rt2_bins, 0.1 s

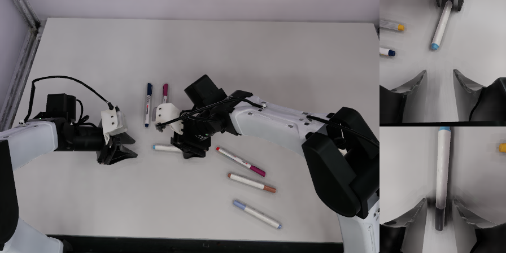R 309 59 19, -5 61 -79, 100 -1 -6, 31. L 295 196 50, 20 -87 -44, -97 -24 4, 30. Camera -21 40 780, 46 1 -89, 3 -100 0

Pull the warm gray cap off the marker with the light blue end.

0 129 126 128 135 129 127 169 129 122 127 128 128 123 174
